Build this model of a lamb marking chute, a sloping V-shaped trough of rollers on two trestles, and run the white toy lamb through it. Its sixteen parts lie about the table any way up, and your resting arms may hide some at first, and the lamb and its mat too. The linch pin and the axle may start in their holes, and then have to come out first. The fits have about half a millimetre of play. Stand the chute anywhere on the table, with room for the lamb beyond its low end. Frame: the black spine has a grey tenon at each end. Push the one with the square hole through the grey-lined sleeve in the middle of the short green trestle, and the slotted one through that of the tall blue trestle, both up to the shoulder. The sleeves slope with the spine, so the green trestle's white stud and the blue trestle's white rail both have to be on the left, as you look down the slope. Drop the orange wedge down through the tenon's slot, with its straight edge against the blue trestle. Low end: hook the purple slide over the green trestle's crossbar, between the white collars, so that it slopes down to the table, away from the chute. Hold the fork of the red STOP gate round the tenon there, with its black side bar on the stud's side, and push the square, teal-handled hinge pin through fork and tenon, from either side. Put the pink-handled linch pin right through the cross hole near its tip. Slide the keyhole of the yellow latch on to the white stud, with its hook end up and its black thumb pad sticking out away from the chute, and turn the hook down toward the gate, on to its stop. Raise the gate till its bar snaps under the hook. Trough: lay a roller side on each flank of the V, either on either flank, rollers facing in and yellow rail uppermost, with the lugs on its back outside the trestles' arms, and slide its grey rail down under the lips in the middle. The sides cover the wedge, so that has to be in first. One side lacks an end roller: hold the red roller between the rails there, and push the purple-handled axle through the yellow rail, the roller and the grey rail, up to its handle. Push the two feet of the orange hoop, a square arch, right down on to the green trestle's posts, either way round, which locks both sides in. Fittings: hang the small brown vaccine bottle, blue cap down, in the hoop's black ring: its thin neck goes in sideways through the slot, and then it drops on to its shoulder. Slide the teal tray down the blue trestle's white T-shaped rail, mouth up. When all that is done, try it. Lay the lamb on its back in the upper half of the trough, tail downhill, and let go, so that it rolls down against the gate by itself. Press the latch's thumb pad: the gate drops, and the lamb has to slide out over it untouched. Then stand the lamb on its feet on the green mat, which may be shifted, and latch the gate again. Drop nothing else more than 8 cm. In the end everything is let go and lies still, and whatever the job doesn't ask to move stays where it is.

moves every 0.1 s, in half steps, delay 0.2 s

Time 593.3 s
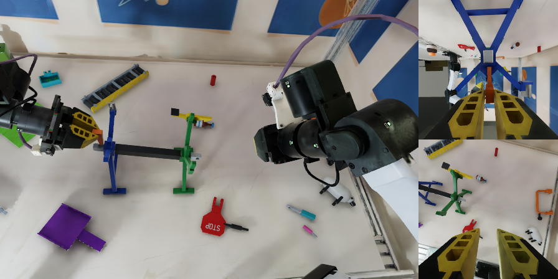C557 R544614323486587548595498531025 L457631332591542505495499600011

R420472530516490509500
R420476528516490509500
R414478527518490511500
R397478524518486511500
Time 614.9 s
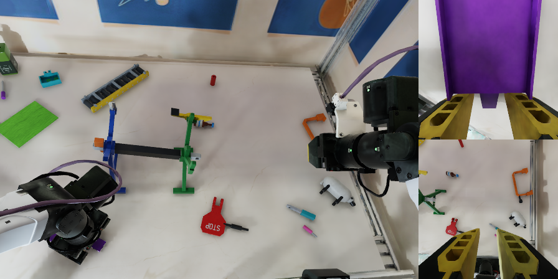C557 R574617320496589546600500508026 L453673286500600501542499591047

hold
L500500500500500500465
L500500500500500500465
L500500500500500500482
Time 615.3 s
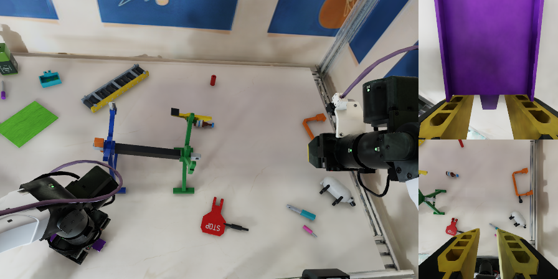C557 R574617320496589546600500508026 L453673287500600501542499591030

L500500500500500500489
L500500500500500500489
L500500500500500500489
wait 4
L496482489494508503490
L492464477491514506490
L501448475491528506490
L512434479494540503490
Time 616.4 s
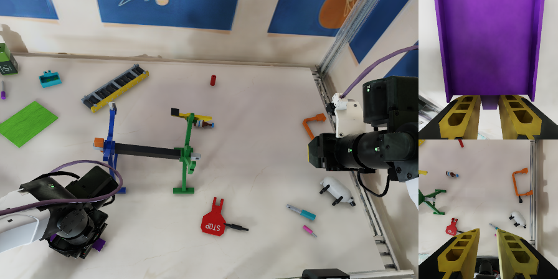C557 R574617320496589546600500508026 L452673286499600499544501590023

L523430483498552500490
L525430483498556500490
L525436481498556500490
L525440483498554500490
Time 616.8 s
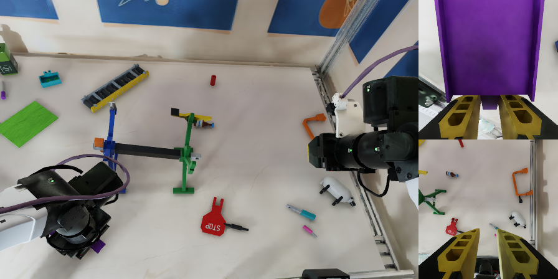C557 R574617320496589546600500508026 L455665285498600499561502579023

L523446481498552500490
L523448483500552500490
L526454485500554500490
L528456484500558500490
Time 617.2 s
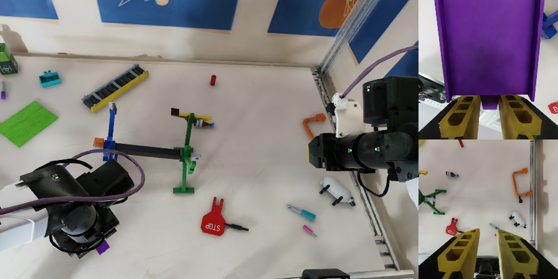C557 R574617320496589546600500508026 L460658284499600499579501562023

L532464486500560500490
L532472488500560500490
L535484489500560500490
L537490491502560500490
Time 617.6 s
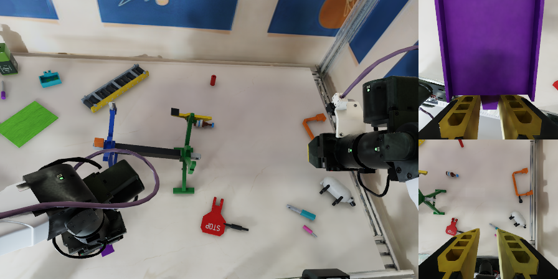C557 R574617320496589546600500508026 L465654283500600501592499538023

L541498490504560497490
L544502494504560497490
L546508497505556495490
L547514501505552493490
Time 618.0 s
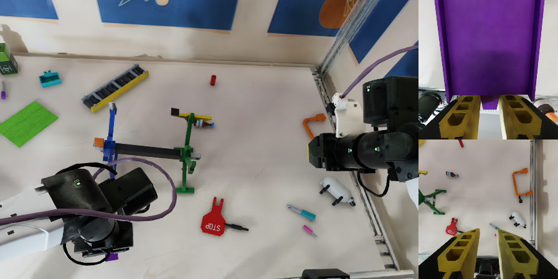C557 R574617320496589546600500508026 L469655281499600499599501511023

L547514503506548491490
L543516502506544491490
L544526498505548493490
L544538494505552495490
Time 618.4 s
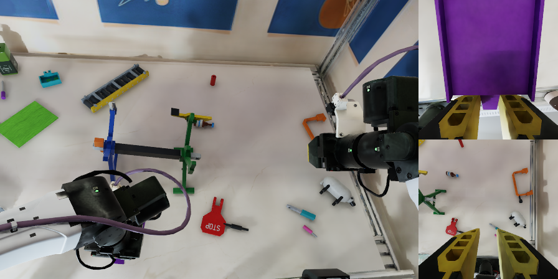C557 R574617320496589546600500508026 L474658281500600501599500489023

L533530494504542497490
L529528494503536495490
L528524497503530495490
L525528493504528497490
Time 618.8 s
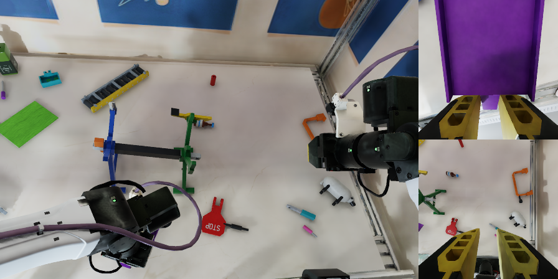C557 R574617320496589546600500508026 L478663280500600501595500469023

L521528492502522498490
L515522493502516498490
L511520496502512498490
L511518496500510498490
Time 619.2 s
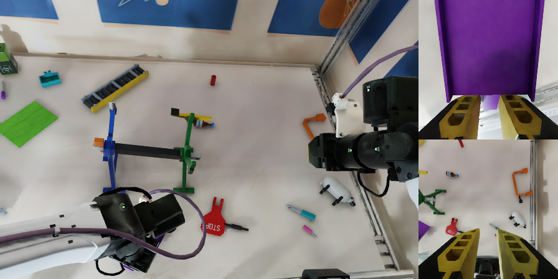C557 R574617320496589546600500508026 L480668279500600501592500460023

L511518494500508498490
L511518494500508498490
L511514492500508498490
L511508494500508498490
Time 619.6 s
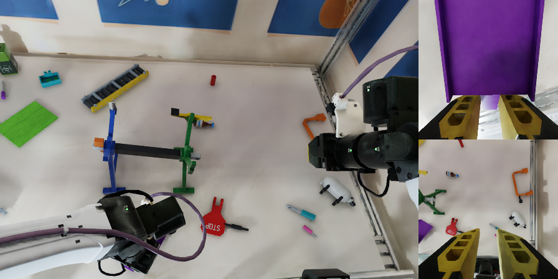C557 R574617320496589546600500508026 L480671279499600501591501459023

L511504494502506498490
L509502494501506496490
L509502494
L509500494
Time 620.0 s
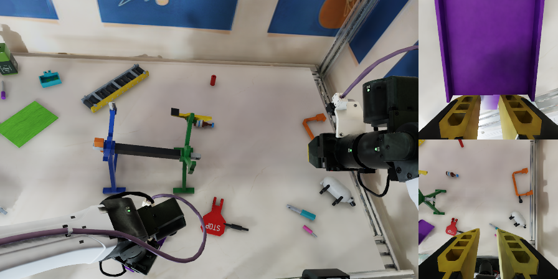C557 R574617320496589546600500508026 L480672279499600501591501458023

L509498496
L507498497
L504498499
hold
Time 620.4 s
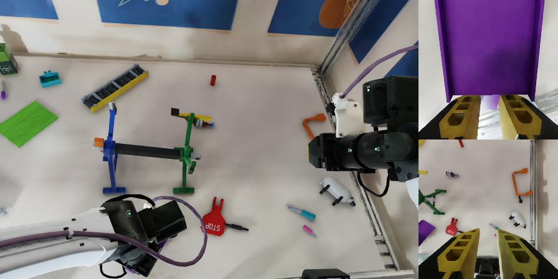C557 R574617320496589546600500508026 L481672278500600501590501456023

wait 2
L502502500
L502506502500498498490
L502508500
L500510498498496500490
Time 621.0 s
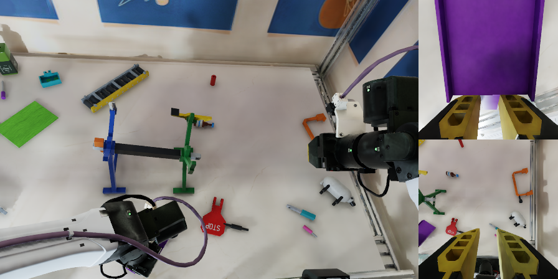C557 R574617320496589546600500508026 L481672279501600501590500455023

L500508500
L500506500
L500506500
L498506498
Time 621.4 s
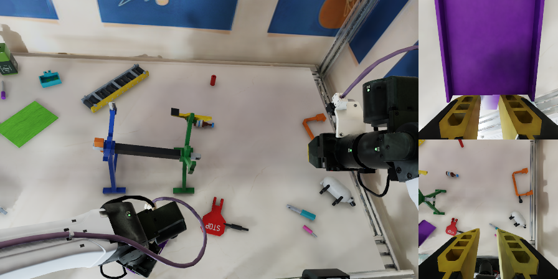C557 R574617320496589546600500508026 L481673279501600502590500455023

L498506498
L498506498
L498506498
L500504498
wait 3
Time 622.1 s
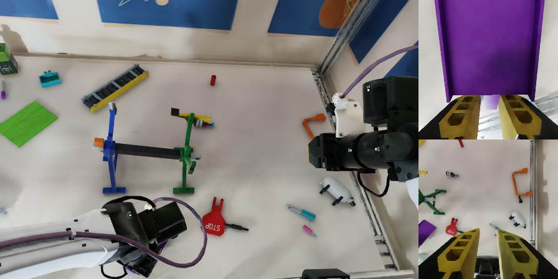C557 R574617320496589546600500508026 L481674278500600501590500456023

L500500500500500500517
L500500500500500500517
L500500500500500500513
hold
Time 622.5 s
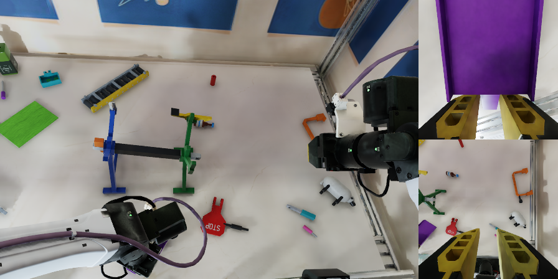C557 R574617320496589546600500508026 L481674278500600501590500456039

hold
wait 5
R490472502502492498540 L485480497499500506500
R480444504503482495540 L470460494498500511500
R472406514509476494540 L450432504502496510500
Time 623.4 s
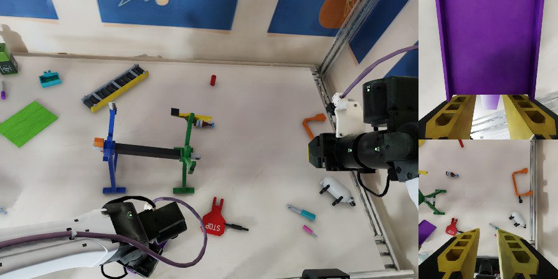C557 R574617321496588547600500508045 L481674278500600501590500457040

R466390513509470494528 L436406518509494506500
R460386512513464491518 L418388538518488501500
R452390513513460491505 L401388548523488502500
R429402510518446488500 L389394550525488503500
